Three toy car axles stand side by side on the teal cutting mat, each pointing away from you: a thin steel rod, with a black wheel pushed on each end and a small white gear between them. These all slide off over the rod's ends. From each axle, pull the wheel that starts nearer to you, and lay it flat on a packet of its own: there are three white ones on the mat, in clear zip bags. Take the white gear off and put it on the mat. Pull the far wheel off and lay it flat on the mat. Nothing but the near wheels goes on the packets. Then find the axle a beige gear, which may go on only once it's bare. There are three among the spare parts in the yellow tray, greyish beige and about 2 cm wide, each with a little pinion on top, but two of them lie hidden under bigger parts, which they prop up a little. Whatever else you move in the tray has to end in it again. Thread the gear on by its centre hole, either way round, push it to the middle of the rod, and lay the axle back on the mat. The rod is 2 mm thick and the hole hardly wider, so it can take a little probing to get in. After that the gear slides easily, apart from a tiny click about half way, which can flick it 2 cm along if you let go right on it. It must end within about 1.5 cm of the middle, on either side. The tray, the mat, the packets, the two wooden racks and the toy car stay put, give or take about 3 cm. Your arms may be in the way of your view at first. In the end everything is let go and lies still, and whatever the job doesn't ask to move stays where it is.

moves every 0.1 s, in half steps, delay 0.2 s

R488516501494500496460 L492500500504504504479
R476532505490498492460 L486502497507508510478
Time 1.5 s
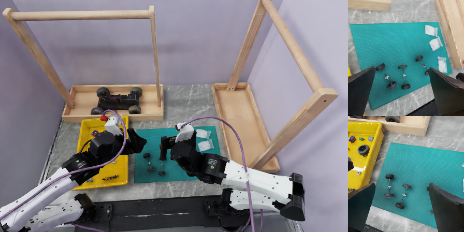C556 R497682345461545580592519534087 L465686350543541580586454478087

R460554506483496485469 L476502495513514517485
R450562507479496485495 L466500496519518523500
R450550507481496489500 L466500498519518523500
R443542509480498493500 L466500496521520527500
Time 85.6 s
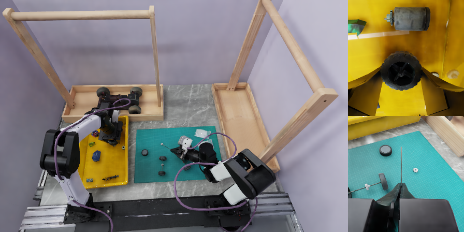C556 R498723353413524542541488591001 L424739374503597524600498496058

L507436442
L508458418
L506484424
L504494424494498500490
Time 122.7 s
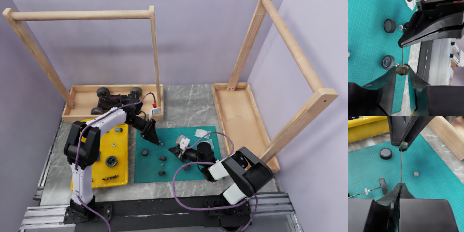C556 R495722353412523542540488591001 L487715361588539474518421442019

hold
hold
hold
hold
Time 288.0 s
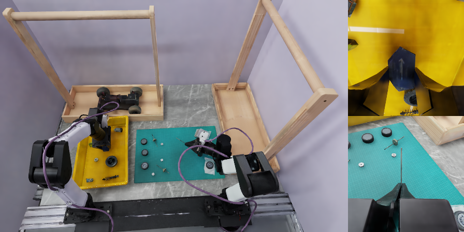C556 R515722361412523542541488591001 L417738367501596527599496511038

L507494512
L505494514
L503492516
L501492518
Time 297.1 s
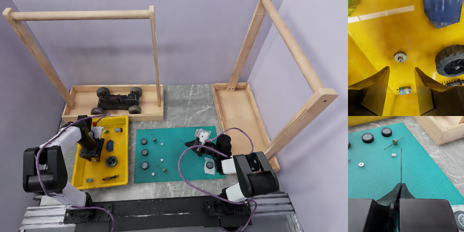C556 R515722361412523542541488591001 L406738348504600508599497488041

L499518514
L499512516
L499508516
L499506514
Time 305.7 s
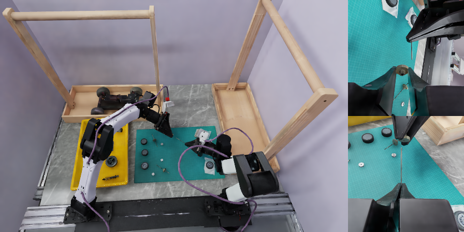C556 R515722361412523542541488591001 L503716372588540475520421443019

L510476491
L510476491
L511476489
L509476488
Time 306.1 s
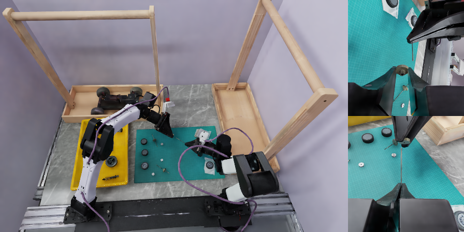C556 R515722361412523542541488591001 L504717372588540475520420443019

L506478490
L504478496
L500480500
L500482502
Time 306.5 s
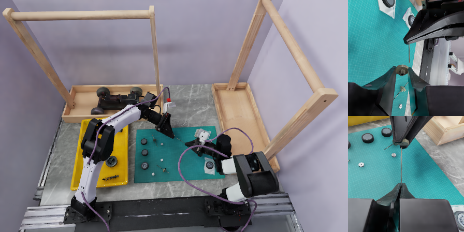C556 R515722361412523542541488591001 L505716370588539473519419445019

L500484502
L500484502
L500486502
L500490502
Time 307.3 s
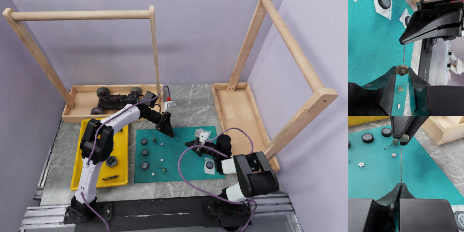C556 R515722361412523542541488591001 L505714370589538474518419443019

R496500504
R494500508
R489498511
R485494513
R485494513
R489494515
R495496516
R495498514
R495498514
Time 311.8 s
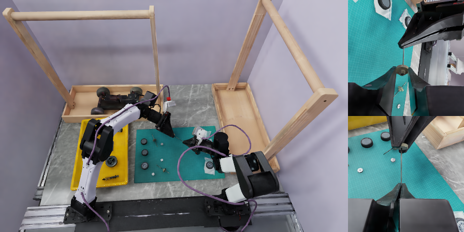C556 R513720363412523542541488591001 L505713370589538474518419443019

hold
R498500502
R498498504
R496498504
R496498504
R496498504
R498498502
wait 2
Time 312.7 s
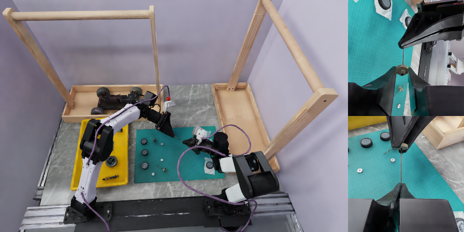C556 R512720363413523543541489590001 L505714371589538474518419443019

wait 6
R500498502
hold
hold
hold
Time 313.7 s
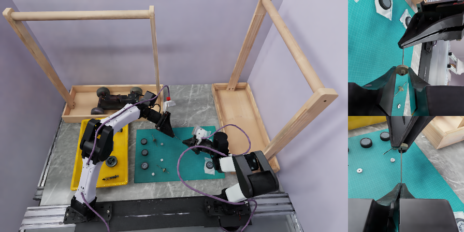C556 R512721363413524543541489590001 L505714371589538474518420443019

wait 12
R502496498
hold
hold
hold
hold
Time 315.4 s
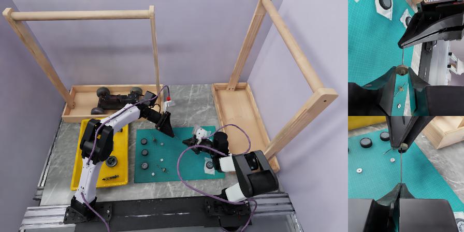C556 R512720364413523543541489590001 L505714371589538474518420443019

hold
hold
hold
hold
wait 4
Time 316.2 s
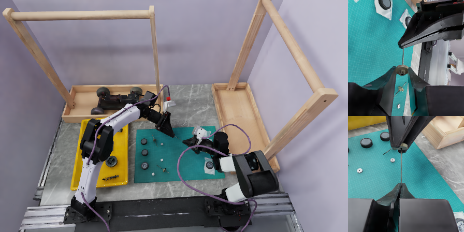C556 R512720363412523542541489591001 L505713371589538474518419443019

hold
hold
hold
hold
R502502500
R502502498
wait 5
R502504498
R500504498
R500504498
R500506498
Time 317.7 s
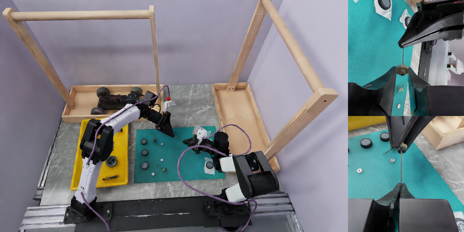C556 R513720363412523543541488590001 L505713371589538474518419443019

R500506498
R500506498
R500506498
R500506498
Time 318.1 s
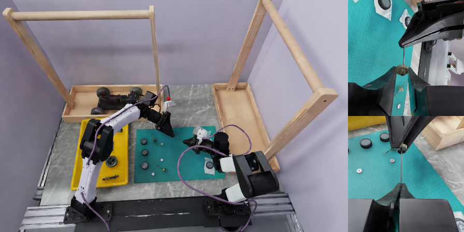C556 R513720363412522543541488590001 L505713371589538474518419443019

R500506498
R500506498
R500506498
R500506498
R500506498
R500506498
R500506498
R500506498
R500506498
R500504498
R500504498
R500504498
R500504498
R500504498
R500504498
R500504498
R500504498
R500504498
R500504498
R498504498
R498506498
R498508498
R498506498
R498504498
L496498502
L496498502
L496498502
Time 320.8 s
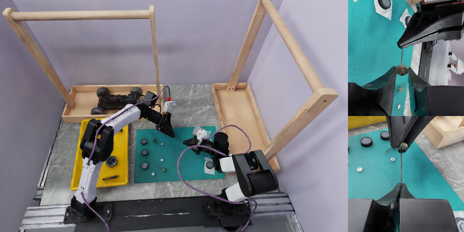C556 R513721363412523542541489591001 L505714370589538474518420443019

L496498502
L496498502
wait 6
R500498504
R500498504
R500496504
R502496504
R502496504
R500496502
R500496502
R502496502
R502496502
R500496502
R500496502
R500498502
R502496502
R502496504
R504494504
R504494504
R504494504
R504494504
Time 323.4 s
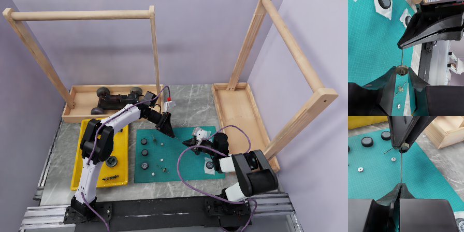C556 R512721363412523542541489591001 L505714370589538474518419444019

R504494504
R504494504
R502496506
R502496504
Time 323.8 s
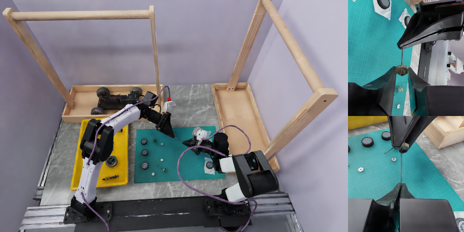C556 R512721363412523542541489591001 L505714370589537473517419444019

R500496504
R500496504
hold
hold
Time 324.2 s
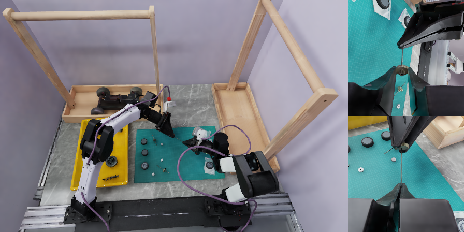C556 R512721363412523542541489591001 L505713370589537473517419444019

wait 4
R498498498
R498496498
R498496498
R498496498
R498496498
R498496498
R500496498
R500496498
hold
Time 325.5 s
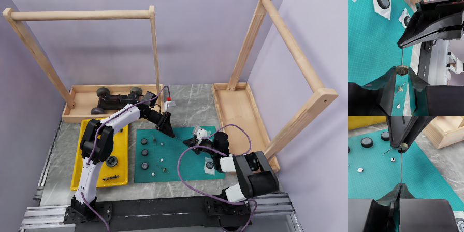C556 R513720363412523542541489591001 L505713370589537473517419444019

hold
hold
hold
R500500502
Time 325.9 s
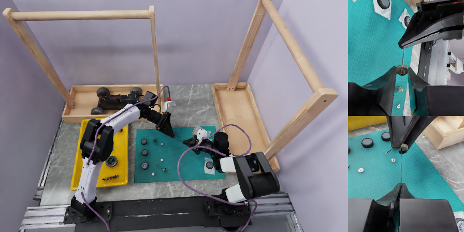C556 R512720363412523542540489591001 L505713370589538473517419444019

R498500502
hold
R498498502
R498498504
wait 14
L504502498
L506502498
L510506497498502496500
L514508495496502494500
L518510493496502494500
L521512489494504492500
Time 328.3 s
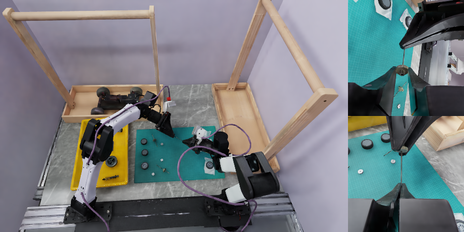C556 R512719363412523543541488590001 L505714371589538474518420443019

L523512487494504494500
L523512485492504494500
R500504498 L521510487492504494500
R500504496 L525512483492504494500
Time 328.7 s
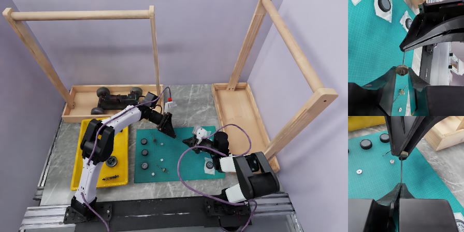C556 R512719364413523543541488590001 L507715370589537475517420443019

R500502496 L529514481494504494500
R500502496 L531514480494506496500
R498500496 L533514478496506496500
R498496496 L537514476498508496500
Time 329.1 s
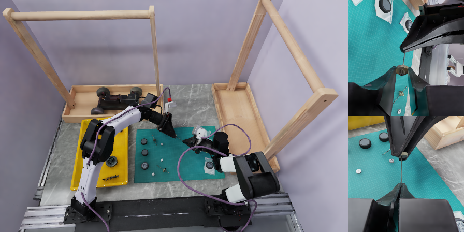C556 R513720364413524543542488590001 L507715370590536475517419444019

R498498496 L539516474498508496500
R496498496 L539516472498508496500
R496498496 L537516472498508496500
R494498494 L535516472496508498500
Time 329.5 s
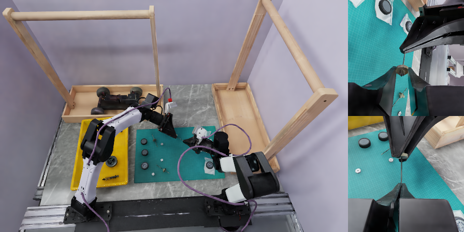C556 R513720364413524544542489590001 L508716371590535476517418445019

R494496494 L535514474498508498500
R494494494 L533512474498508498500
R494496494 L533512474498508498514
R494496494 L531512474498510498512
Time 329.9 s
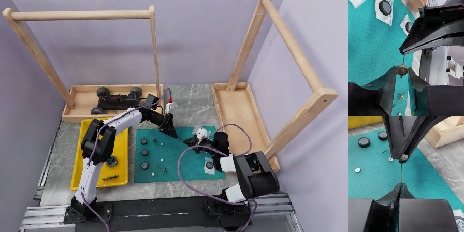C556 R513720364413524544542489590001 L509716370590535476517418445019

R494496494 L529512475498510498509
R496504492 L512510493
R500510494492500500500 L493508514
R502512496492502498500 L487500521498496496500
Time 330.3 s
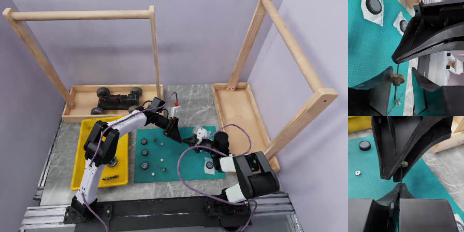C556 R512718364412521543541486590001 L514717364589535470514418444031

R502512496492502498500 L489492519500496496500
R502510496492502498499 L495490512
R502506498 L500490500
L504492494
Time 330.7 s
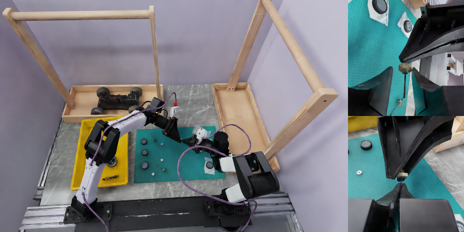C556 R512719363412522542541488591001 L513719367589535473516418445031

L504492494
L504494496
R502500504 L504494496
R502498504 L504496498
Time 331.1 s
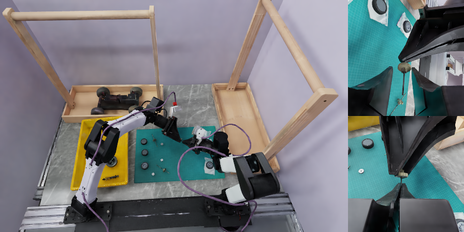C556 R512720363412524542540489591001 L513718367590535472515418445031

L502496500
hold
hold
hold
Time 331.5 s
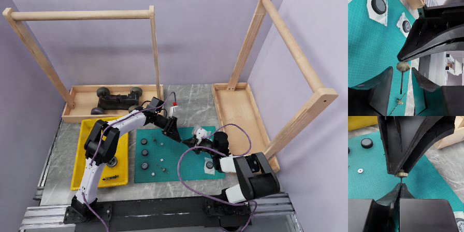C556 R512720363413524543541489590001 L513718367590534472514417446031

hold
hold
hold
hold
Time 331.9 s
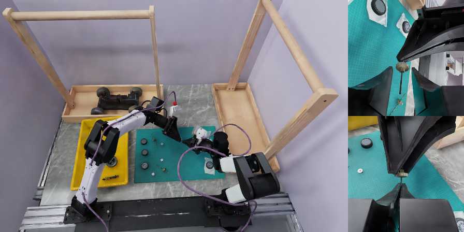C556 R512720363413524543541489590001 L513718367590534472514418445031

L490496503
L480490509
L459480516
L439474523
L422470530
L414470528
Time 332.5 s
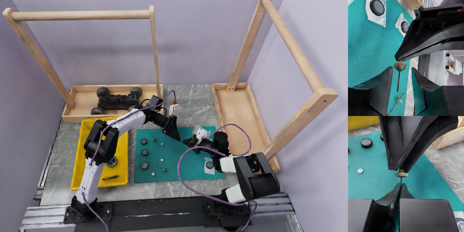C556 R512720363413524543541489590001 L511716368590534472513418444031

R498504502496500494499 L419474512507494510525
R498510502493502488499 L424484494513488521525
R496524502481502475499 L435492479521480529518
R494542498472504465499 L441484475530476536500
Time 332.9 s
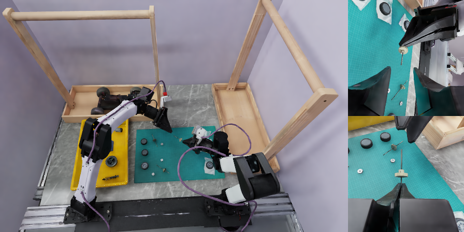C556 R512719364413524543542489590001 L500710375590535476516420442054

R496560494462506456499 L447480487540472536500
R503576488454508450499 L452488500542468538500
R509588484453508446499 L452502502540466540500
R513592483453508444499 L452510504538464542500
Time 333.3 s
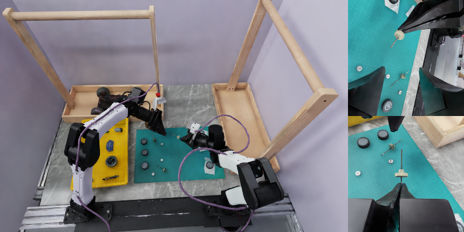C556 R509719366418540541541492591001 L492705370587549491531432433055

R515598481458506452499 L452510502540464542500
R519604477464506460500 L452506504540462540500
R521596475473504473500 L448502505542460540500
R517578481483502481500 L445500509542460540500
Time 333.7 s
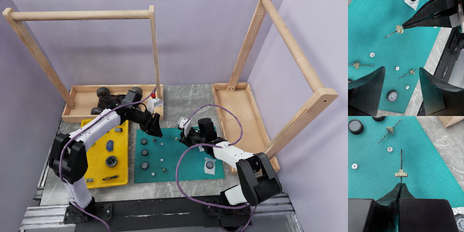C556 R508726367428559536543497590001 L488704368579561508548449429055

R511556487491498488500 L445500513540460538500
R509548486494496492500 L447502515536462534500
R507542486496496494500 L451506516533466530500
R505536486496496494500 L459510516523472523500
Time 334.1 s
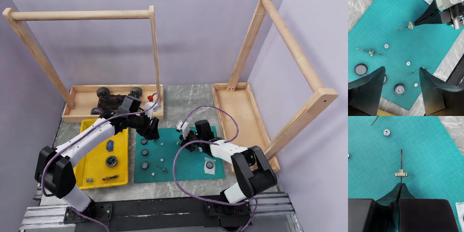C556 R510734366434567533545501589001 L482701366565570531564473428055

R507538482496496494500 L463508516521474521500
R507540480494496494500 L463506514521474519500
R507540480494496494500 L462504508523474521500
R507542478494496494500 L462500506523476519500
